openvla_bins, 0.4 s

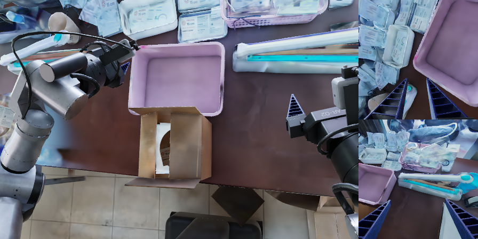R 271 -54 519, 0 -67 74, 95 -23 -22, 103. L -157 -176 783, 38 -43 82, 48 85 22, 37. Camera 900, -25 -15 -96

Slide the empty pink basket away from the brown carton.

128 128 128 128 128 128 255 153 121 167 130 87 177 88
